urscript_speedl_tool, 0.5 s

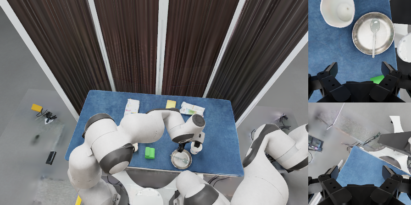R 568 909 271, -1 100 -1, -91 -1 -40, 85. L 184 1097 434, -12 99 4, -34 0 -94, 85. Camera 1239, 1 83 56, 100 -2 0

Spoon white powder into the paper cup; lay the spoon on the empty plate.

speedl(in_tool([0.000, 0.000, 0.000, 0.00, 0.00, 0.00]), a=5) # right
rq_move(0) # right
speedl(in_tool([0.001, 0.000, -0.001, 0.00, 0.00, 0.00]), a=5) # left
rq_move(0) # left
